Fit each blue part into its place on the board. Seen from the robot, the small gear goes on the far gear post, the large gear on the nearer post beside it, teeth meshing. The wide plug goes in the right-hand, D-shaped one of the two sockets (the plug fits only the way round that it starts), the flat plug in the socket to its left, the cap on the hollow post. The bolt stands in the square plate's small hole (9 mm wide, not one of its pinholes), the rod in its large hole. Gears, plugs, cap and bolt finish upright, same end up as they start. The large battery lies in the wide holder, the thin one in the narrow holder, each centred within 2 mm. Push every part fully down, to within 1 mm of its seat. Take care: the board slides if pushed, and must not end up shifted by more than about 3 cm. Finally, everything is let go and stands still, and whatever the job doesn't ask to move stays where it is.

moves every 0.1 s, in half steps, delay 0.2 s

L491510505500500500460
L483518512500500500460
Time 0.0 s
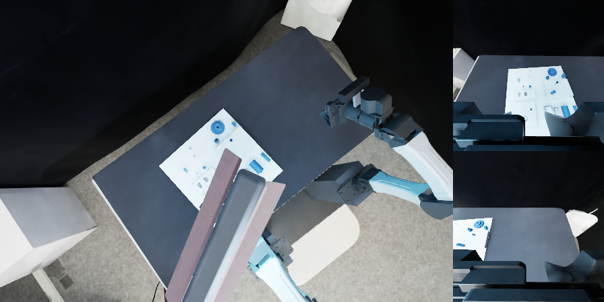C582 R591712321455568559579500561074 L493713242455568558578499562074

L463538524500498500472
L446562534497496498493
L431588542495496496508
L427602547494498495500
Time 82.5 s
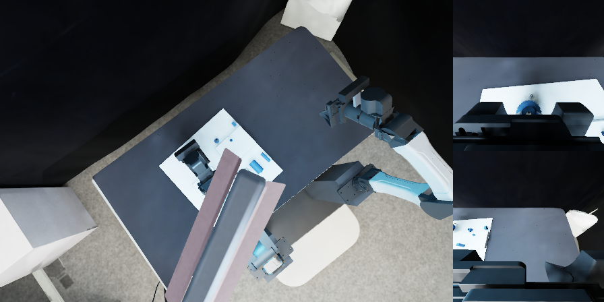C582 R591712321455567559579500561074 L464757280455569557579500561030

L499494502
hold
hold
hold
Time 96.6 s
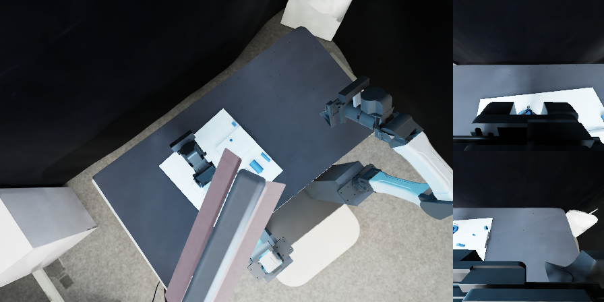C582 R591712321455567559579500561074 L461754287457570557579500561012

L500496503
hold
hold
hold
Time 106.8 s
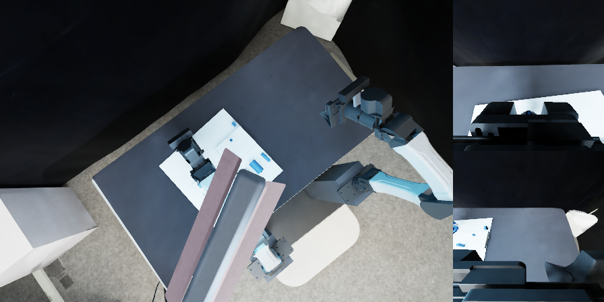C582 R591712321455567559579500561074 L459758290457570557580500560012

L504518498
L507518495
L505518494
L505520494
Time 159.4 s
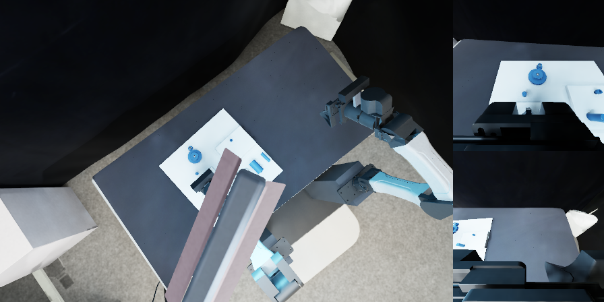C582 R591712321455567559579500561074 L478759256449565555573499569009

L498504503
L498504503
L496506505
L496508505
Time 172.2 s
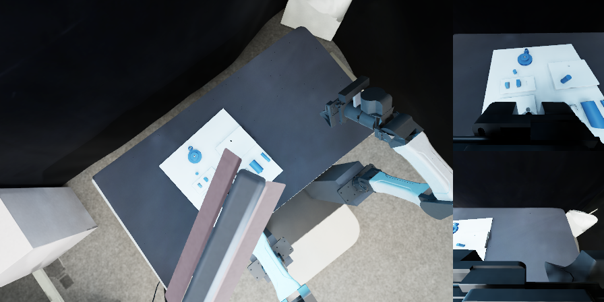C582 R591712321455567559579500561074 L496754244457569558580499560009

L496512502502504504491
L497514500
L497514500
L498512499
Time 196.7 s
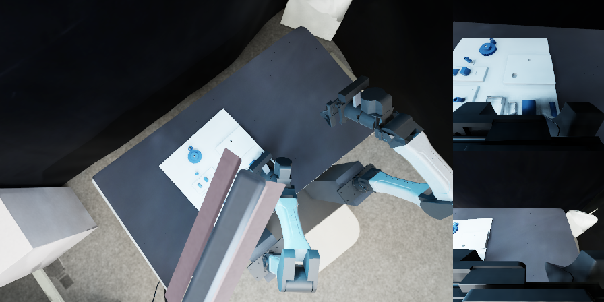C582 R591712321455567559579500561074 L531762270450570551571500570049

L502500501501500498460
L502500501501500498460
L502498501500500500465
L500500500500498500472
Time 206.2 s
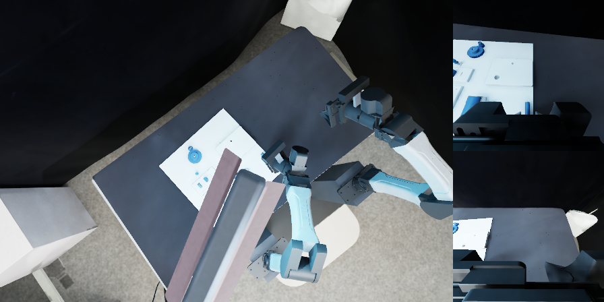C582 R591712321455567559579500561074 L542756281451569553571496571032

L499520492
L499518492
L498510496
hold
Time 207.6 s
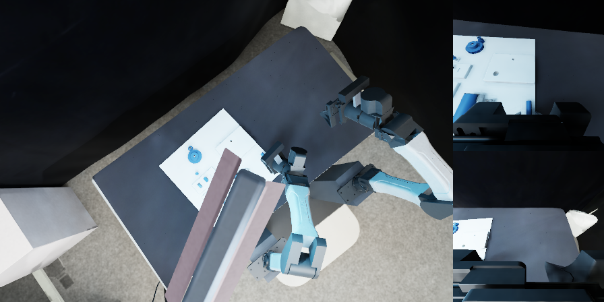C582 R591712321455567559579500561074 L542762279450570551570498572032

L497500510
L497500513
L497496513
L497496513
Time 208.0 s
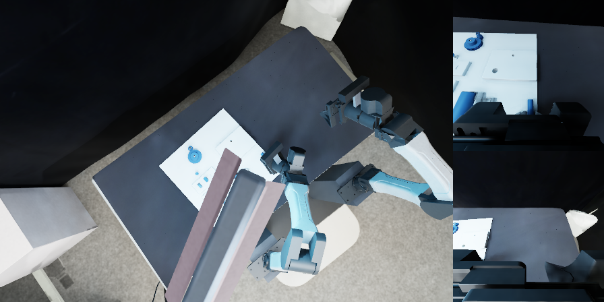C582 R591712321455567559579500561074 L542765279449571549569500572032

L497496513
L497496513
L497496513
L499496512
L498496506
L498496506
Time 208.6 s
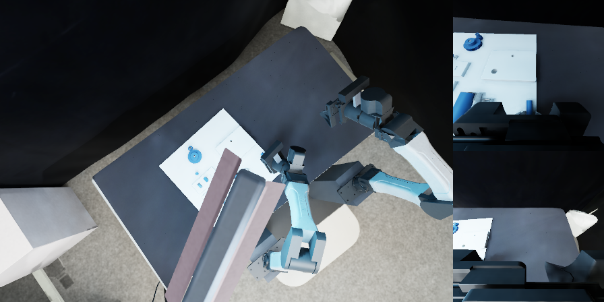C582 R591712321455567559579500561074 L542765280449571549569500572032

L498496503
L498496503
hold
L497496500500500500468
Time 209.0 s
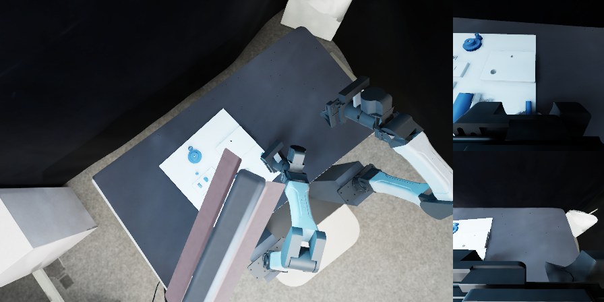C582 R591712321455567559579500561074 L542765280449571549569500572032

L500498500498500499468
L502498501498502499483
L503498500498502499489
L502502494498502499489
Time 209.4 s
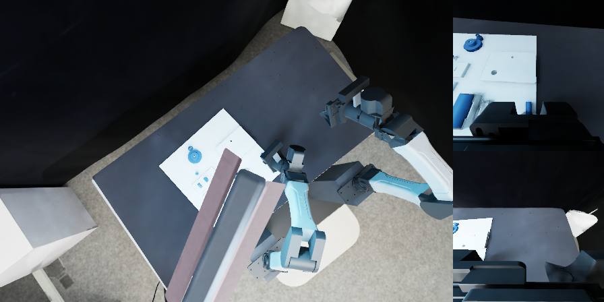C582 R591712321455567559579500561074 L541765281449571549569500573012

L502502494497502500489
L502502494
L502502494
L502488494
L502474494
L502446497
L503418502500502497490
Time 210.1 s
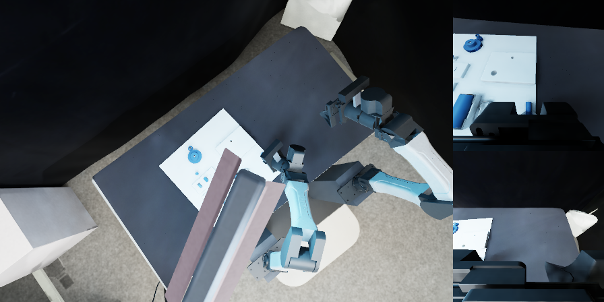C582 R591712321455567559579500561074 L541765280448571548569501573011

L497404498504504495490
L488400483505504494490
L467422454502506494490
L452446435498508493490
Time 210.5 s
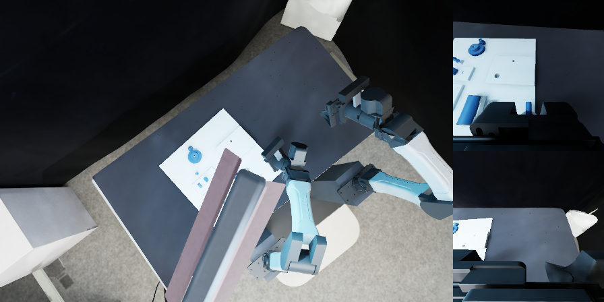C582 R591712321455567559579500561074 L541757280450572547569501572011

L443472417495510493490
L443496404492510494490
L454512416492512494490
L465516434497514495490
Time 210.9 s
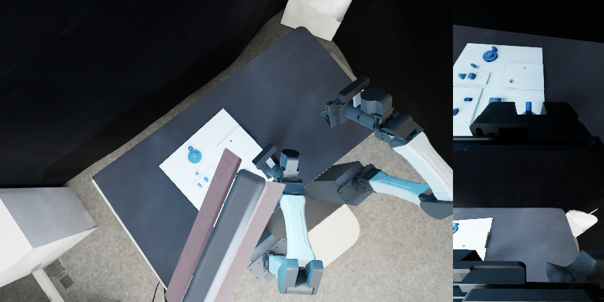C582 R591712321455567559579500561074 L532748272452573548569497572011

L480524467501514496490
L489530489505512497490
L496530505508510499490
L499530512510508500490
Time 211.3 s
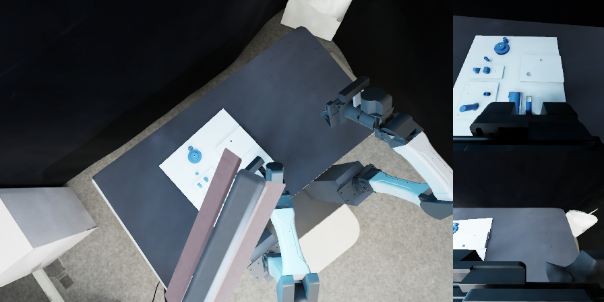C582 R591712321455567559579500561074 L525753260456578544570500571011

L497526513510506500490
L497524513510504500490
L498518509507504501490
L499514507506502502490
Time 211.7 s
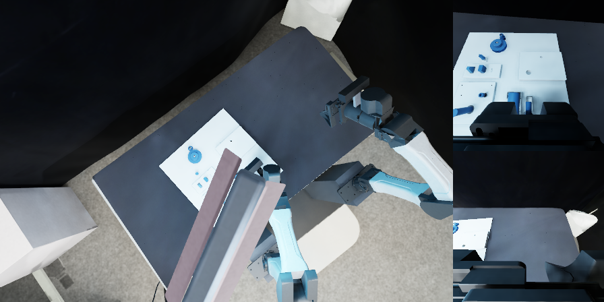C582 R591712321455567559579500561074 L525757260457578546572499569011

L499510504
L500510503
L500510500
L500512500
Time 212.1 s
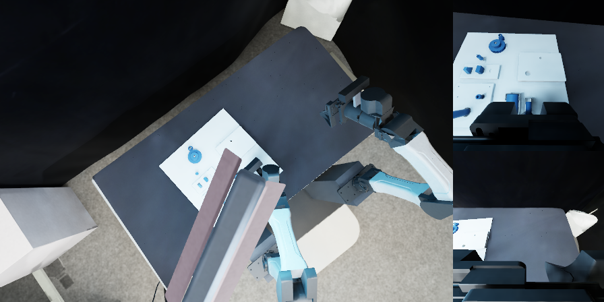C582 R591712321455567559579500561074 L525757261458577548572497569011

L500508500
L500504503
hold
hold
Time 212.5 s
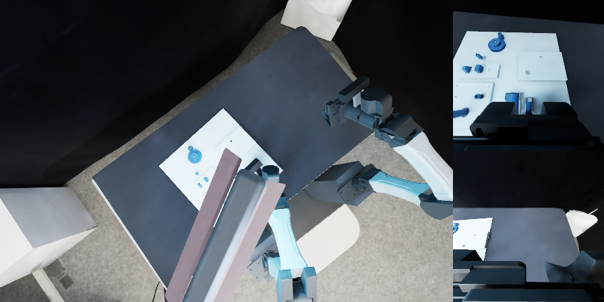C582 R591712321455567559579500561074 L525759261457577548573497569011

hold
L500502497
L496506499496500499490
L493510502
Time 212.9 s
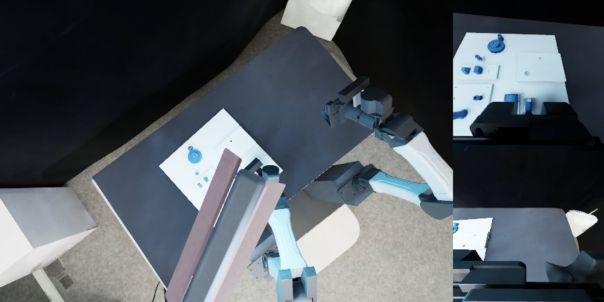C582 R591712321455567559579500561074 L525759261457576549573497568011

L493512505496498499490
L493508509496498499490
L494502511
L493498512
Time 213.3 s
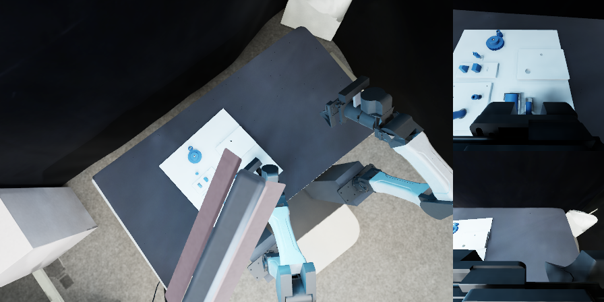C582 R591712321455567559579500561074 L525762260458578546573499568011

L493498512
L493498512
L490498515
L489498517
L488498519501496498490
L487498520
L492494517
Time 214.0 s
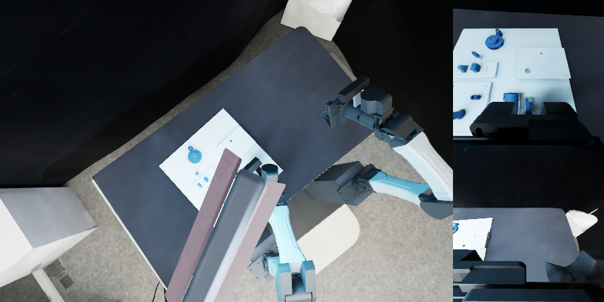C582 R591712321455567559579500561074 L524762261458578546573500568011

L499492512
L499492512
L499492512
L499492512
L499492512
L499492512
L498494509
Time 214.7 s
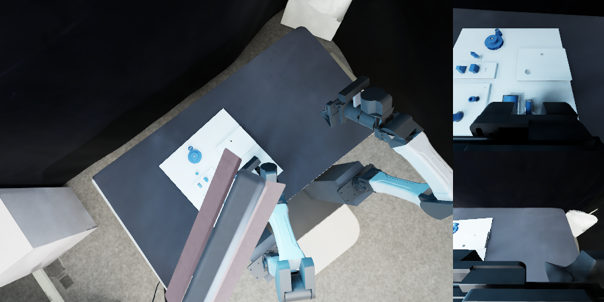C582 R591712321455567559579500561074 L524763262457578546573500569011

L498494506
L499494507
L499494504
L499494504
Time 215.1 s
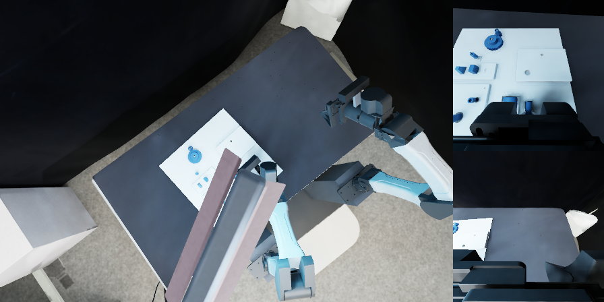C582 R591712321455567559579500561074 L524763262457578545572500569011

L500494503
L500494503
L500494503
L500494503
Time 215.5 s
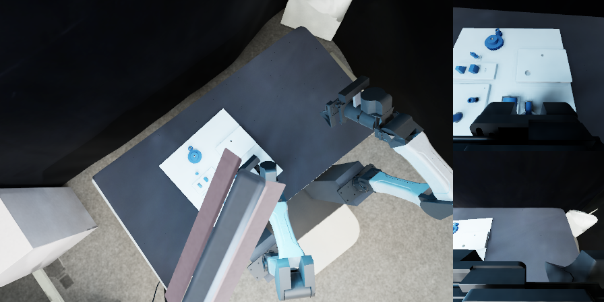C582 R591712321455567559579500561074 L523763263457579545572500570011

L500494503
L500496503
L500496503
L500496503
L500496503
L500496503
L500496503
L500496503
L500496503
L500496503
L500496503
L500498500500502500514
L501500498500502500513
L501498498502502501512
L500498497
L498486496
L499474494
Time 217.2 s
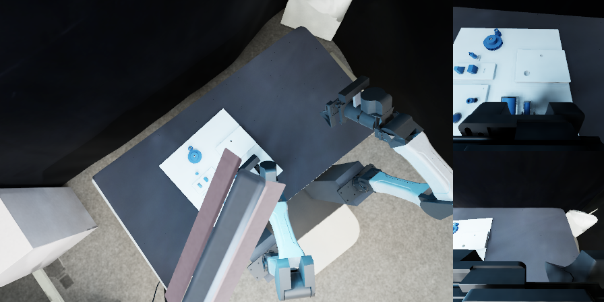C582 R591712321455567559579500561074 L524762263458579545572499569023

L501452493
L501438486
L505434468492500501500
L507440449487500500500
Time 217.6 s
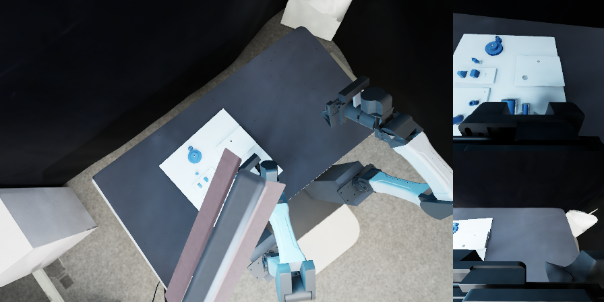C582 R591712321455567559579500561074 L524756266458576549572496569023

L512456430482500501500
L515470420480500500500
L515484423480500500500
L513492429480500500500
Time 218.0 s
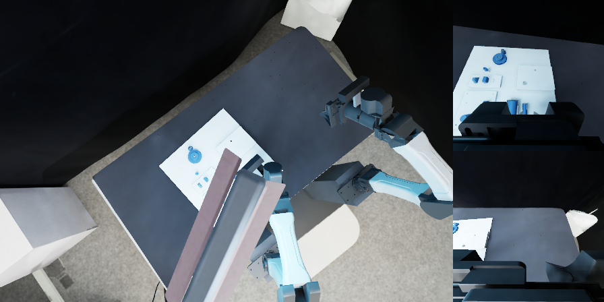C582 R591712321455567559579500561074 L524742263457574552572493569023

L512500443482500501500
L510506452483500499500
L508510463484500500500
L506512469487500500500
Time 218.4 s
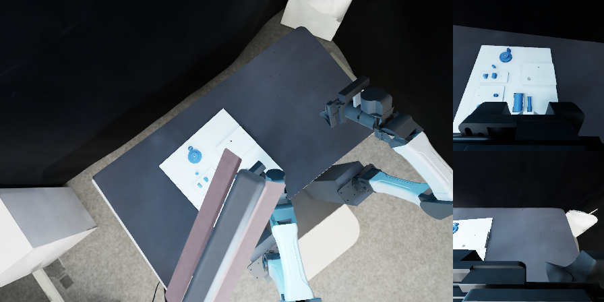C582 R591712321455567559579500561074 L525738257458576550572495569023

L505512474489500501500
L506510477490500503500
L504510478490500503500
L504512478489500501500
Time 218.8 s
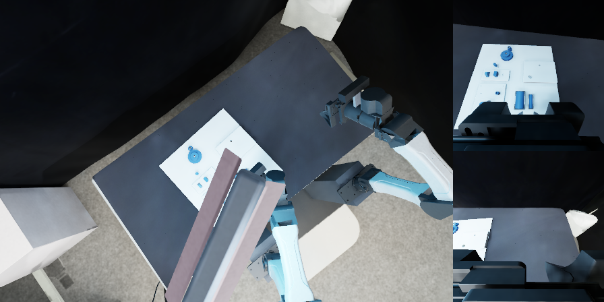C582 R591712321455567559579500561074 L525738256458577549572496569023

L503512480490500503500
L500510484493498502500
L497506490
L495506493
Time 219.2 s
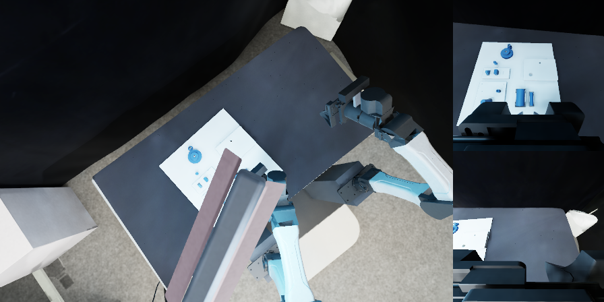C582 R591712321455567559579500561074 L526739254459578547573498569023

L497504495
L498504496
L500504497
L500506497
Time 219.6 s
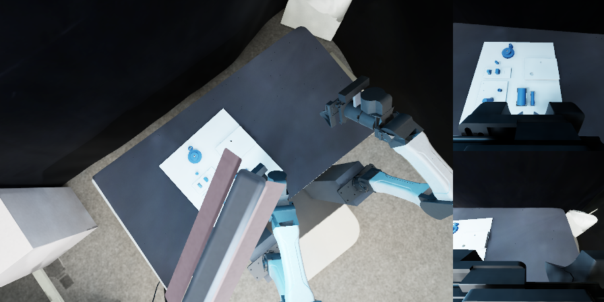C582 R591712321455567559579500561074 L526739253457578546572499569023

L500506497
L501506498
L501506498
L501504498
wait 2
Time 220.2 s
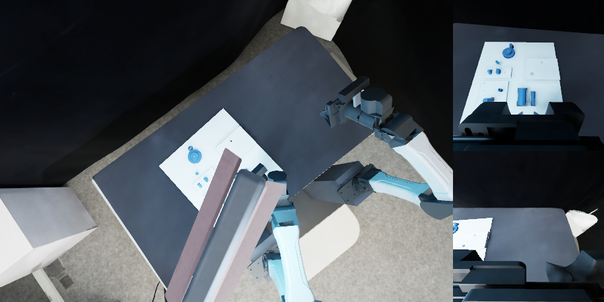C582 R591712321455567559579500561074 L526739253457578545572499569023

hold
hold
hold
hold
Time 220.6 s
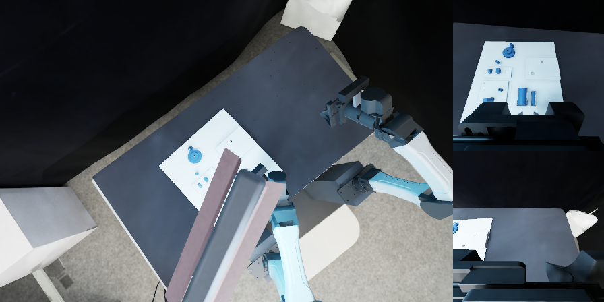C582 R591712321455567559579500561074 L526739253457578545572499569023

hold
hold
hold
hold
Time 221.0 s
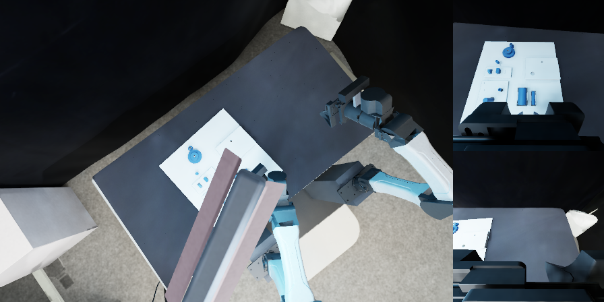C582 R591712321455567559579500561074 L526739253457578545572499569023

hold
hold
hold
hold
